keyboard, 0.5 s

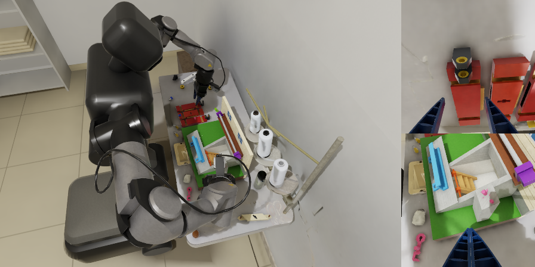R 70 906 450, -1 72 69, 100 -3 4, 0. L -31 1034 1012, -24 97 -8, 22 -3 -97, 47. Camera 1085, 0 80 59, 100 0 0

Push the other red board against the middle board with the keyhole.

R> a35 f22 w120 q3 j1 L> a15 r1 w11 k15 e21 l10 x1
